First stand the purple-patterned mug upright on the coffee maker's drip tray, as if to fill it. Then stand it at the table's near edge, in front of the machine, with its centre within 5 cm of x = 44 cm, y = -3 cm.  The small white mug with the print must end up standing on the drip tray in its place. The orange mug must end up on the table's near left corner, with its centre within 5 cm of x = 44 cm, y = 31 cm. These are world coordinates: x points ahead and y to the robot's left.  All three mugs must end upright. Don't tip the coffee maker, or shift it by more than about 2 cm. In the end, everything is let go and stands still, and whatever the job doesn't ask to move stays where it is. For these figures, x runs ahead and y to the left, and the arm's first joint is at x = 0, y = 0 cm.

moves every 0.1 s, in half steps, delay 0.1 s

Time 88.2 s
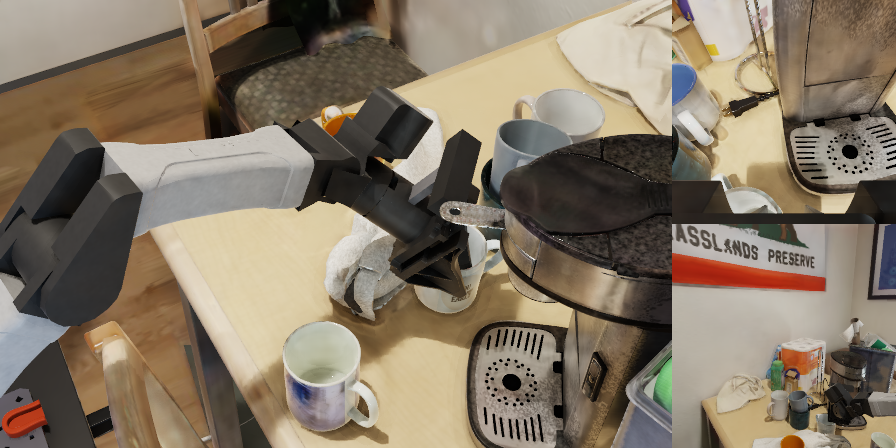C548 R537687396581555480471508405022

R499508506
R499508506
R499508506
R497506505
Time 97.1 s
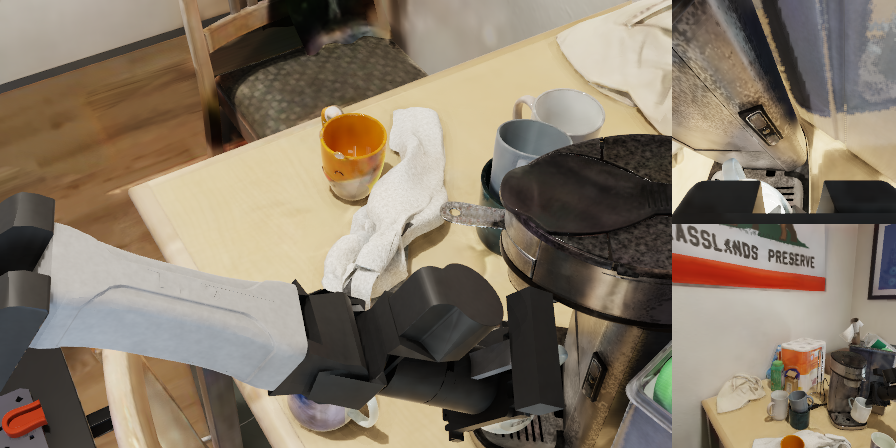C548 R545678351583554513498527404009

R509518519504494499491
R508524519504496499491
R507522517504496499491
R503518516504496501491
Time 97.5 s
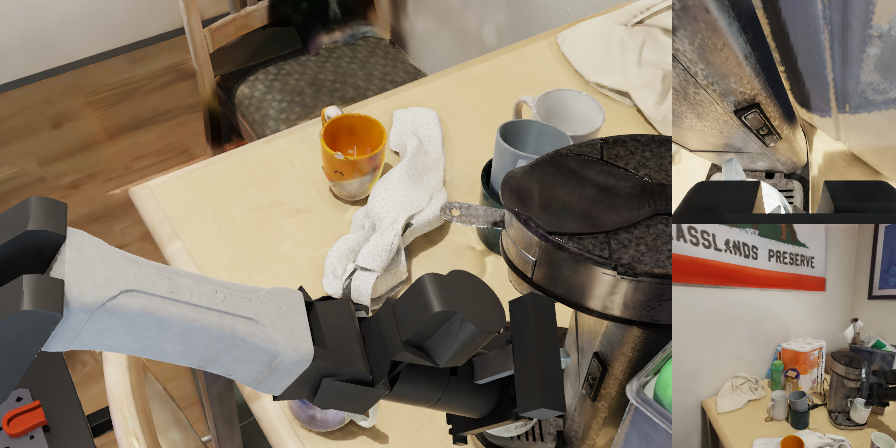C548 R546679351583553513498527404009

R501516516504496501491
R501514516504496501491
R501514516504496501491
R501516516503496504491
R499514514503496504491
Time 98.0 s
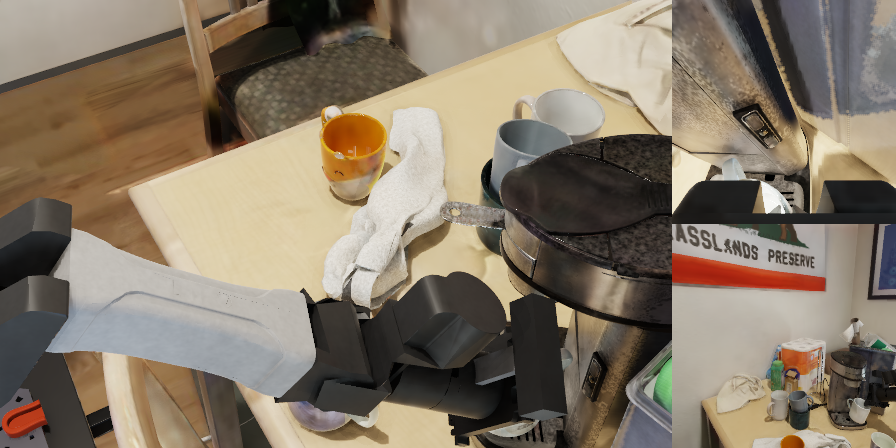C548 R547681351583553514498527404009

R501506514
R500502512
R500502512
R498502511
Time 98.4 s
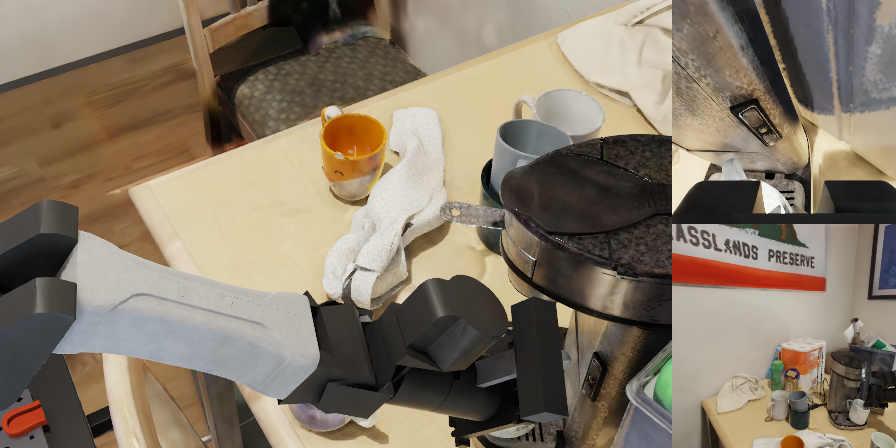C548 R547681352583554514498528404009

R497502509
R497502505
hold
hold
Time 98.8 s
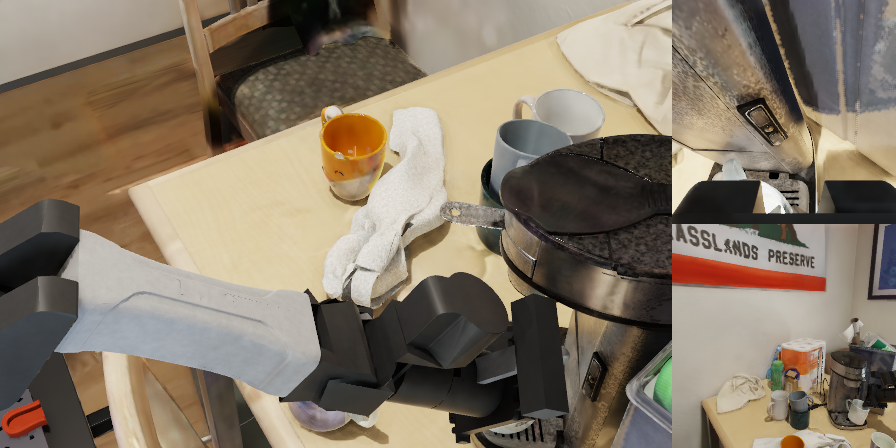C548 R547681353583553515499529404009

hold
R499498506504500501514
R500496512508498501500
R503492516512498500507
R502498510513500502491
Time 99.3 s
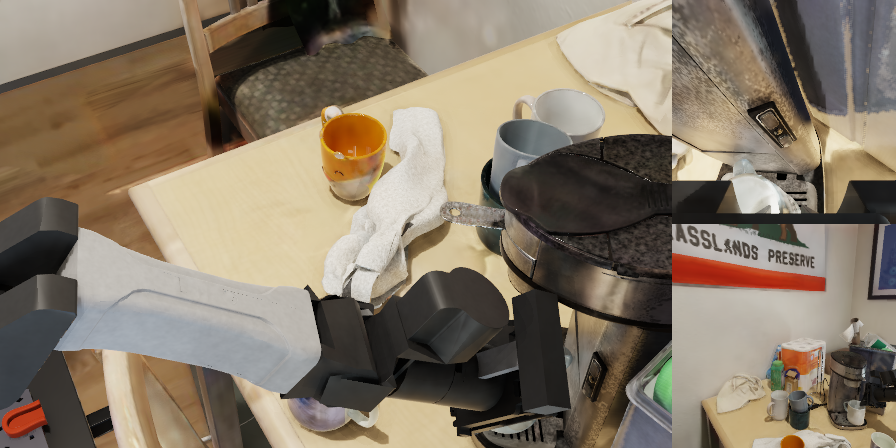C548 R547680356583553519501532405021

R500502500509504503520
R500504500509502503520
R501506496504502501507
R502508489
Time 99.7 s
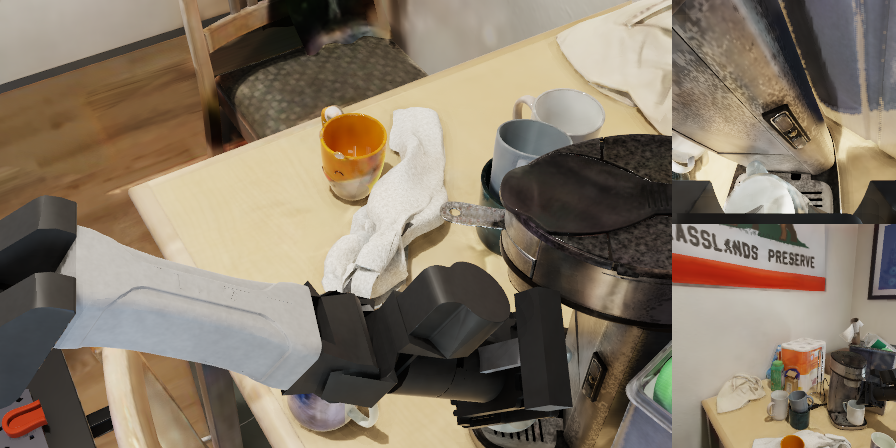C548 R547678358583552523501539408037

R501494473496504501500
R499478462494504499500
R495456450494504499500
R488434445493502497500
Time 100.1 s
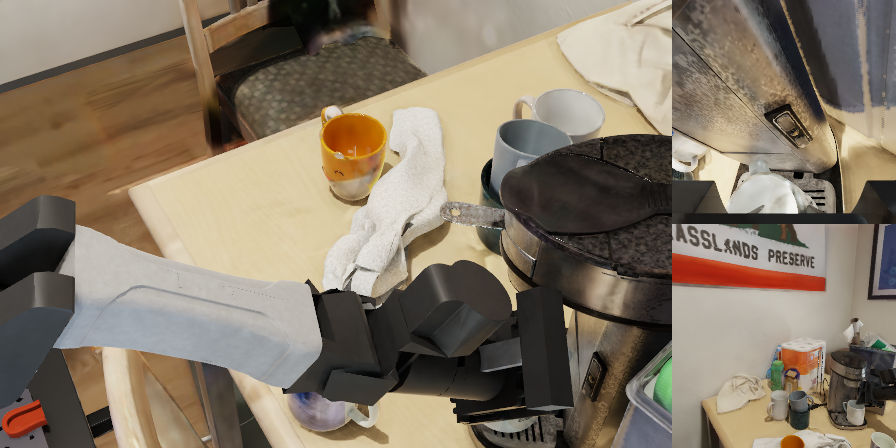C548 R546678359581553523501539408036

R480408445495504493500
R477380449495504485500
R458382473495504483510
R437406489494504487510
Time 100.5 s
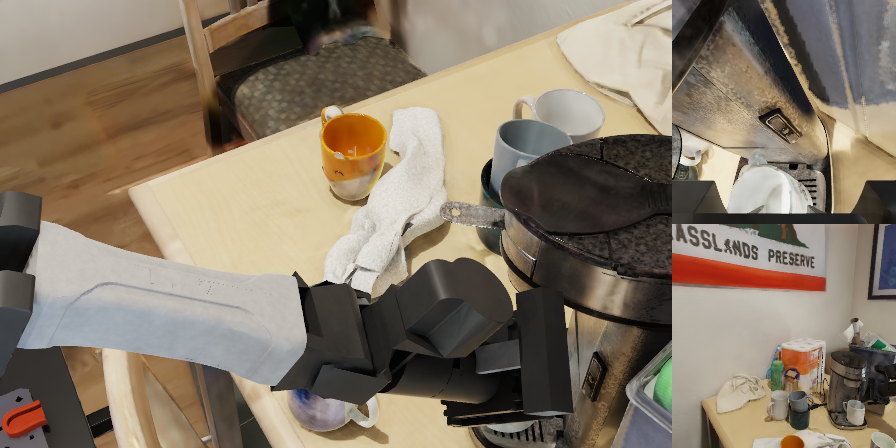C548 R543667355582553524501541409041

R435452489491506496500
R427484499488506502515
R420500504487508504516
R411494504486508503507
